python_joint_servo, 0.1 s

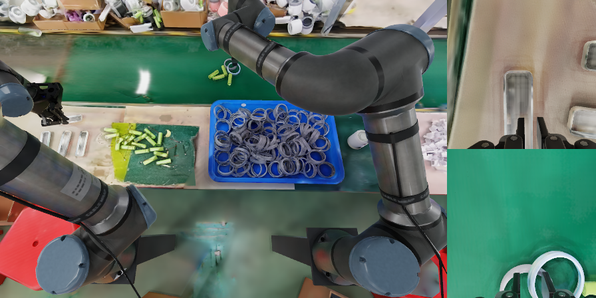R joints -59 -144 -56 -69 90 126, 765 -45 24, 0 0 -100, -100 9 0, 24. L joints -45 -111 -116 -45 89 125, 463 618 28, 0 -2 -100, -98 -17 0, 15. Camera 69 3 747, 36 0 -93, 1 -100 0
right.servo_j([-1.032, -2.520, -0.981, -1.212, 1.573, 2.197])
right.gripper.move(0.024)
left.servo_j([-0.782, -1.930, -2.018, -0.778, 1.556, 2.177])
left.gripper.move(0.015)

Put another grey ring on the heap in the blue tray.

right.servo_j([-1.032, -2.524, -0.984, -1.205, 1.573, 2.205])
right.gripper.move(0.000)
left.servo_j([-0.781, -1.929, -2.019, -0.775, 1.556, 2.179])
left.gripper.move(0.013)
